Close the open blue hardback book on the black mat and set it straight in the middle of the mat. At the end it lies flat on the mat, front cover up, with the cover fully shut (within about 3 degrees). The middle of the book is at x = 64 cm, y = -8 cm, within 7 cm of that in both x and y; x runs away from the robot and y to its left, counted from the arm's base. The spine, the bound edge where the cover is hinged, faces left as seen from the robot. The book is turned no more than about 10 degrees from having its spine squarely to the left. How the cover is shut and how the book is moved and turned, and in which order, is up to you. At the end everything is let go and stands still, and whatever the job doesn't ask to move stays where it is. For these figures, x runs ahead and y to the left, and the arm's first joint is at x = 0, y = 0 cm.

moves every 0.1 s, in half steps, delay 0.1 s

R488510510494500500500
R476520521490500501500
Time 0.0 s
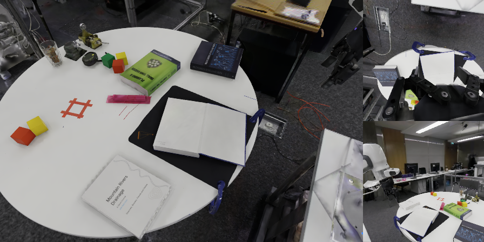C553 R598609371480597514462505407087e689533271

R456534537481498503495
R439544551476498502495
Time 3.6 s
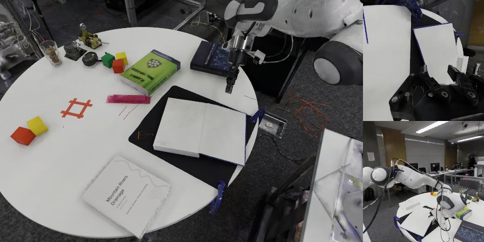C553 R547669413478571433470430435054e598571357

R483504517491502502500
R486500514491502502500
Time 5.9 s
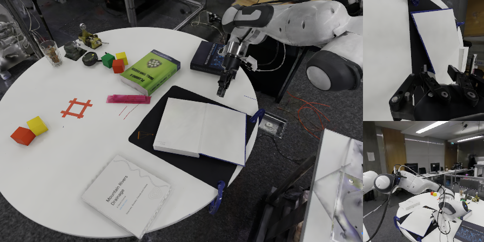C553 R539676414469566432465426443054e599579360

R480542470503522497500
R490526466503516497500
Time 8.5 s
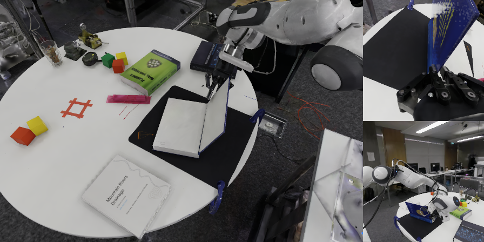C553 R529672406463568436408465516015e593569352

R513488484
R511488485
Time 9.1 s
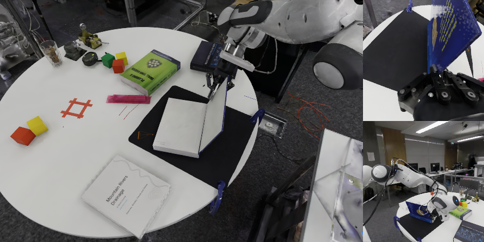C553 R530670405462567436408466518013e593566351

R505504496
R503508500502500499487
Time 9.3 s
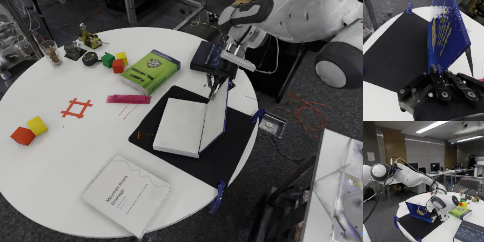C553 R530669404462567436408466519013e593565350

R501508504502500499487
R498508507503500500489
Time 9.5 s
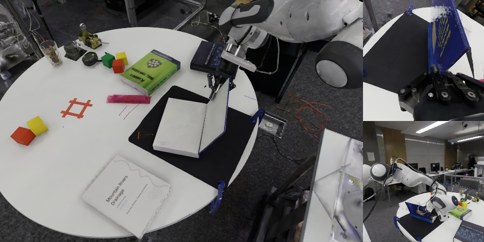C553 R531670404462567436408466519007e593565350

R498506507
R498506507
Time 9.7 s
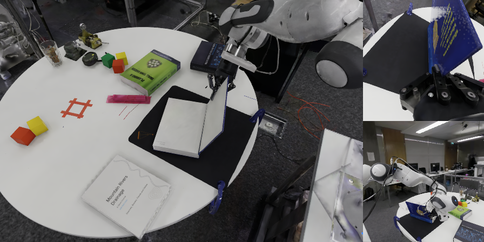C553 R531670404462567436408466519004e593565350

R498506507
R498506507
R498506507
R498506507
R498506507
R498506507
R498506507
R498506507
R498506507
R498506507
R498506507
R498506507
R498506507
R498506507
R498506507
R498506507
R498506507
R498506507
R498494501500502500497
R499484498499504498497
R498474488495512494497
R499464480491522492497
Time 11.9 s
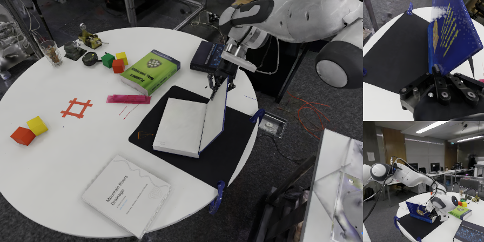C553 R531670404462567436408466519004e593564349

R500460469488532486497
R502460456485540482497
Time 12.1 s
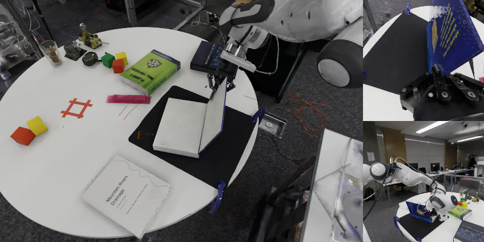C553 R530669404462568437408468522004e593564349

R504460449482546481497
R505460446482550481497
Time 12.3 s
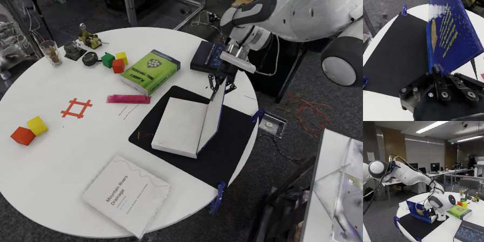C553 R531669402460569440409473531004e593560346

R507460447479552481497
R512460448477554482497
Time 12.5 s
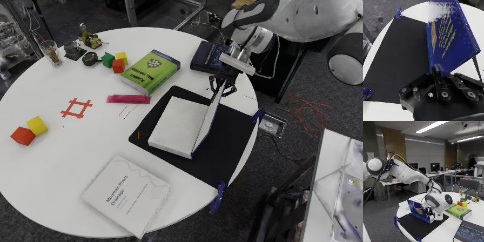C553 R531669399457570443411479541004e593556343

R516460450476554484497
R518460453476554484497
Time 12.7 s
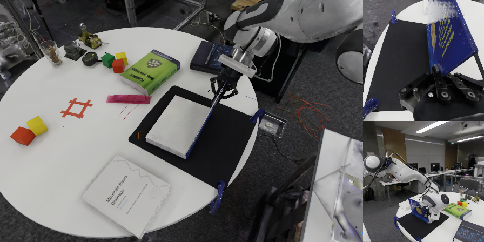C553 R531669397455571446415484551004e593552339

R520460455476554487497
R519460458474554488497
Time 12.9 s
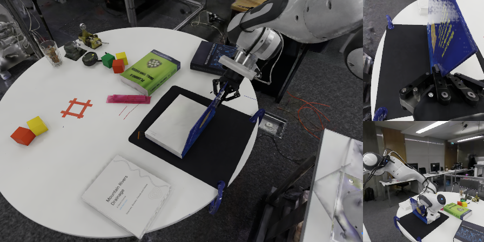C553 R532669395453572449420489559004e594549337

R518460459473552489497
R516462460473552489497
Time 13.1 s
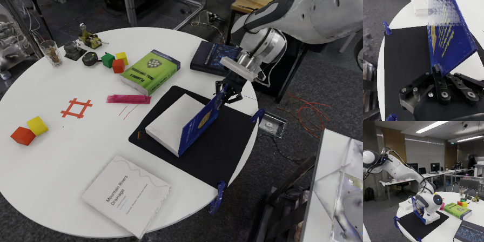C553 R534669392449572452429496570004e596545334

R515462462471552490497
R513462463472554492497
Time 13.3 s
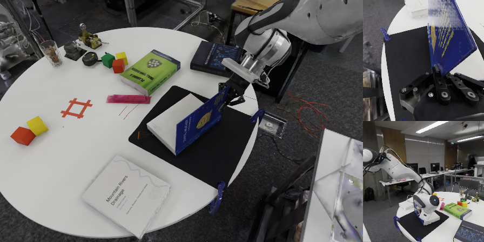C553 R535668389447572455437502577004e597543332

R512464461471554493497
R510464463472554495497
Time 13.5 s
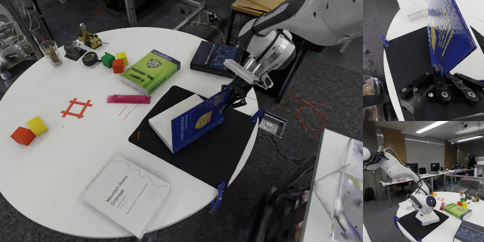C553 R537668387444571458446508584004e598540330

R508464462471552496497
R506466464471552496497
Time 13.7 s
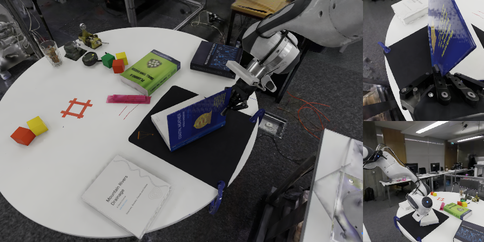C553 R538668385441571461457513589004e600538328

R503466463470552499497
R502466462469552500497
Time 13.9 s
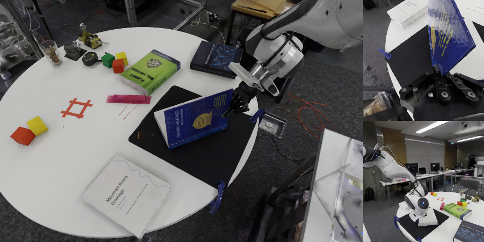C553 R538668382438570464467519592004e601536326

R499466462470552502497
R498468460469552503497
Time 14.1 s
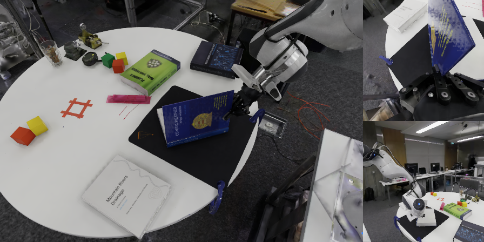C553 R539669379435569467478525594004e603534325

R495468457470552504497
R491468455470552504497
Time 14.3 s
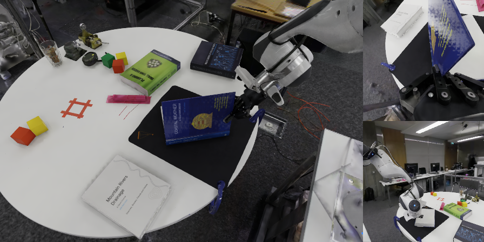C553 R539669377433568470486529595004e604533323

R488470455470552507497
R486470452470552507497
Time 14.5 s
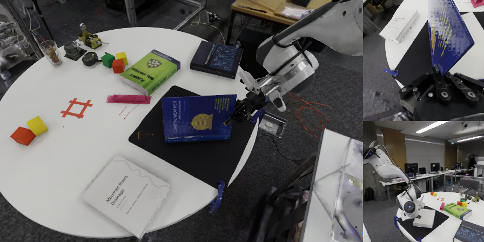C553 R539669373429566475500535594004e606531321

R481470453469552510497
R480472454471550512497
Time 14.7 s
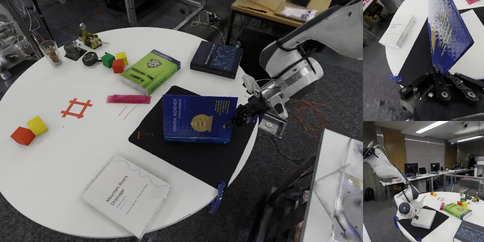C553 R539669369426564480510541591004e607529320

R477472457472548513497
R476472462475544513497
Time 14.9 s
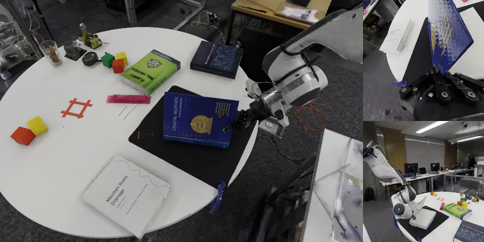C553 R538669366423562485520546587004e608528318

R477470470478538511497
R476470478481532511497
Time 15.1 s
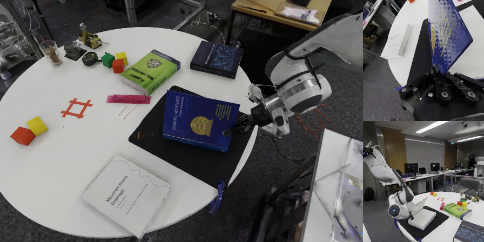C553 R537670362421560489527550582004e609528317

R477470485483526511497
R478470490486524512497
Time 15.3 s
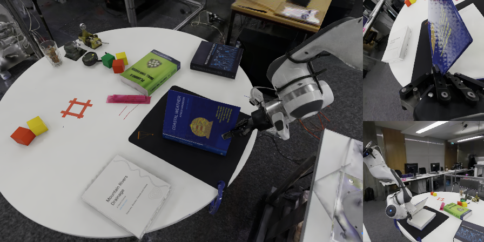C553 R536670360420559492532553578004e609527316

R479470494488522510497
R478470495488522510497
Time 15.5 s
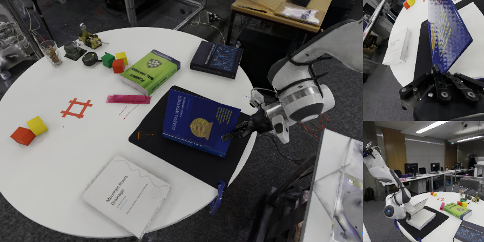C553 R536670358419558494534555576004e609527315

R478470495488522510497
R479470500489518512497
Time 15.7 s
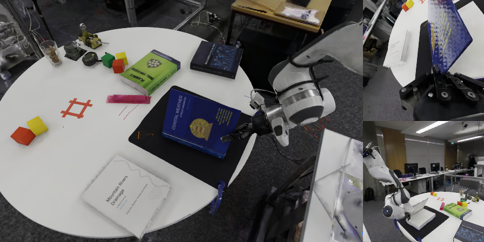C553 R535670357418558496537557574004e609527314

R483468504491514511497
R484468509492510509497
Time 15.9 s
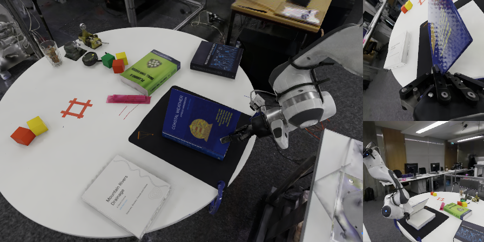C553 R535670356418557498538558572004e609527314

R485468510495510509497
R485468510495508509497
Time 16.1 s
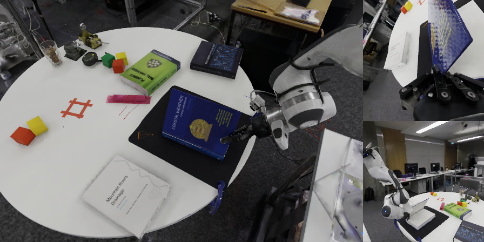C553 R535670356418557498539558572004e609527314

R485468510495508509497
R486468512495508509497
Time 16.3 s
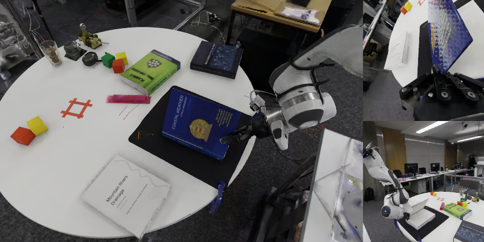C553 R534670356418557498539559571004e609527314

R489470512496506508497
R491474511498504507497
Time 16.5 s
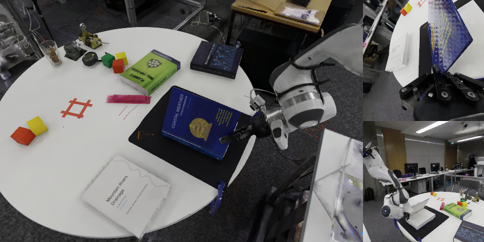C553 R534669356417556499540560569004e610526314

R493482511
R495488509
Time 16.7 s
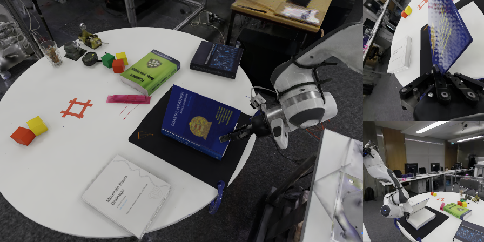C553 R533667356417555499540562568004e611526313

R495494507
R497498505
